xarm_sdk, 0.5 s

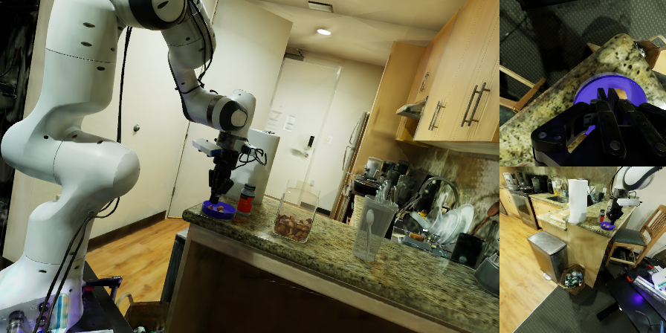R 461 105 51, -2 1 -100, 20 98 1, 9. Camera -205 -668 351, 70 69 -16, 71 -66 26
arm.set_servo_cartesian([461.1, 104.7, 51.1, 179.6, -1.4, 168.7])
arm.set_gripper_position(88)

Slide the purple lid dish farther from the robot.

arm.set_servo_cartesian([465.4, 101.3, 44.3, 180.1, -0.1, 170.2])
arm.set_gripper_position(86)
